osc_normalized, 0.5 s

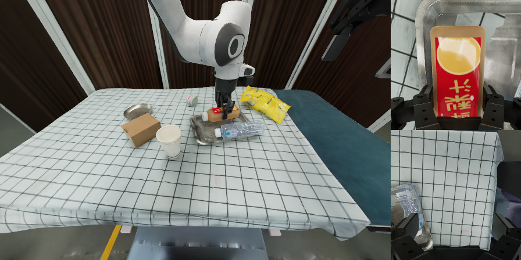R 323 -243 301, -2 0 -100, -100 -1 2, 85. L 556 -102 49, 0 -1 -100, -96 -27 0, 49. Camera 105 -11 357, 74 4 -67, 4 -100 -2

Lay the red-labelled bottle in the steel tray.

[0.000, 0.000, 0.000, 0.000, 0.000, 0.000, -1.00, -0.001, 0.001, 0.000, 0.000, 0.000, 0.000, 0.80]
